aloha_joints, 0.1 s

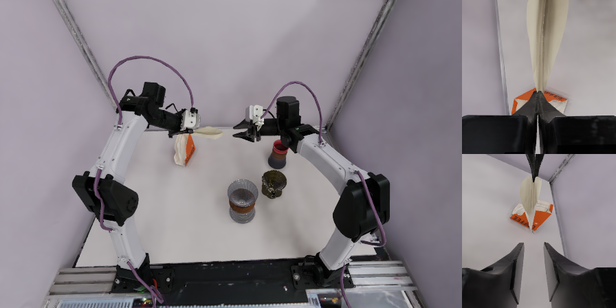R joints 19 100 90 -9 -60 -46, 407 -22 315, 17 97 -16, 87 -7 49, 25. L joints -11 112 125 -71 39 84, 440 147 289, 31 -70 -64, -87 6 -49, 0. Camera -118 1 808, 65 0 -76, -2 -100 -1
[-0.187, 1.953, 2.187, -1.233, 0.683, 1.460, 0.00, 0.328, 1.738, 1.572, -0.165, -1.044, -0.803, 0.29]

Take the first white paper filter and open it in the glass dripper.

[-0.187, 1.953, 2.187, -1.235, 0.683, 1.461, 0.00, 0.334, 1.771, 1.604, -0.157, -1.044, -0.802, 0.30]
